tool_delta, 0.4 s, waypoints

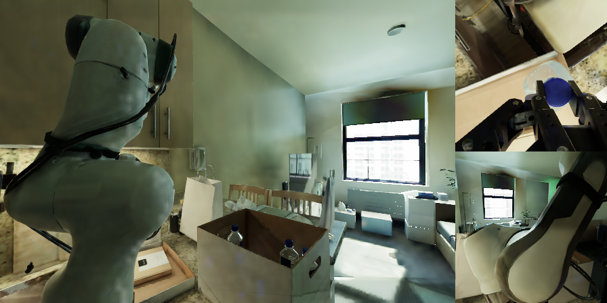R -376 335 637, 11 93 -34, -96 1 -28, 30. Camera 541, 0 -1 100, 100 1 0

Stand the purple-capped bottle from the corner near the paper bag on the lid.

R489503521498499500471
